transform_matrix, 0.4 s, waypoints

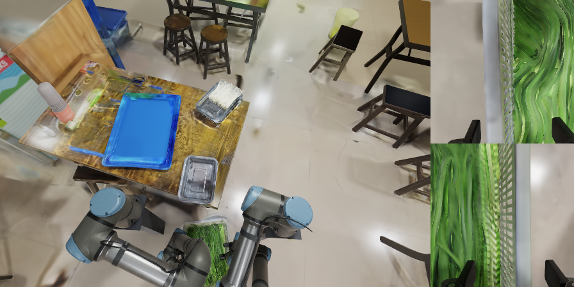R -154 -164 125, 15 3 -99, 16 -99 0, 74. L -202 125 127, 19 3 -98, 16 -99 0, 74. Camera -162 -49 1755, 47 1 -88, 5 -100 1
right matrix: 0.975 0.162 0.153 -0.154 0.160 -0.987 0.029 -0.164 0.155 -0.004 -0.988 0.125; gripper: 0.074
left matrix: 0.969 0.161 0.189 -0.202 0.158 -0.987 0.029 0.125 0.191 0.002 -0.981 0.127; gripper: 0.074

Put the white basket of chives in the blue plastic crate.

right matrix: 0.975 0.164 0.150 -0.146 0.162 -0.986 0.027 -0.164 0.153 -0.002 -0.988 0.124; gripper: 0.071
left matrix: 0.967 0.162 0.197 -0.197 0.159 -0.987 0.033 0.128 0.200 0.000 -0.980 0.126; gripper: 0.070
